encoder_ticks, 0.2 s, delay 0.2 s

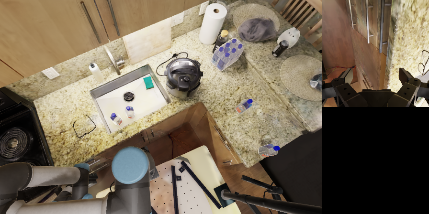R joints -110 -4 111 -190 -122 -18, 127 361 223, 47 -27 -84, 88 7 47, 85. Camera -81 -73 1458, 33 -15 -93, -41 -91 0
802,1998,3316,-116,656,1845,85

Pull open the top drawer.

850,2130,3125,13,506,1992,85
